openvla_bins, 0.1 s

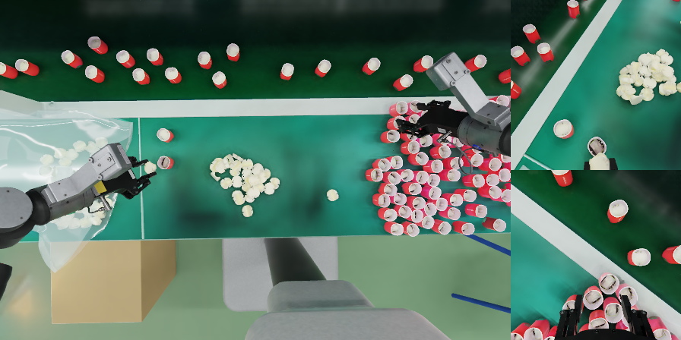R 344 -120 656, -24 -31 92, 80 -60 0, 50. L -235 -1 645, 47 -27 84, 49 87 0, 24. Camera 731, 1 0 -100

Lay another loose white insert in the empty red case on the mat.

131 127 128 128 129 129 180 128 128 128 128 128 128 63
